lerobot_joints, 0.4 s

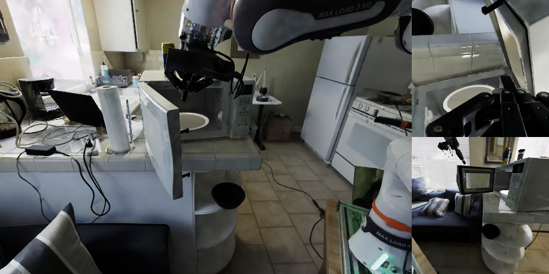R joints 5 0 23 -97 -29 110 90, 603 205 635, 45 -27 -85, 77 61 20, 0. Camera 269 659 767, 45 -79 -42, -86 -51 2
{"j1.pos": 5.3, "j2.pos": 0.4, "j3.pos": 23.1, "j4.pos": -96.8, "j5.pos": -29.4, "j6.pos": 110.3, "j7.pos": 90.1, "grip.pos": 0}

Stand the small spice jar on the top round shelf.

{"j1.pos": 2.1, "j2.pos": -2.8, "j3.pos": 19.4, "j4.pos": -95.1, "j5.pos": -31.7, "j6.pos": 111.8, "j7.pos": 79.8, "grip.pos": 46}
